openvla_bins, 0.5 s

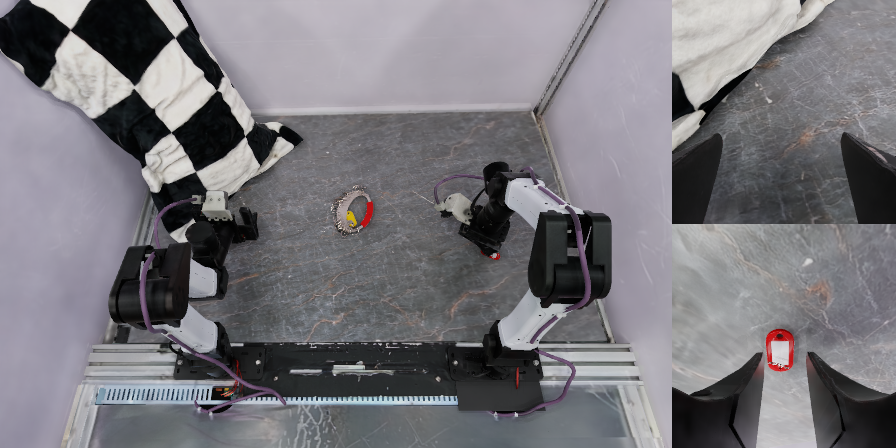R 378 54 1018, -5 46 89, 47 -77 43, 33. L -254 -24 1044, 11 -74 66, 99 2 -14, 87. Camera 956, -3 -48 -88

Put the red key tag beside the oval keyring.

128 128 128 127 128 128 93 128 128 128 128 128 128 255
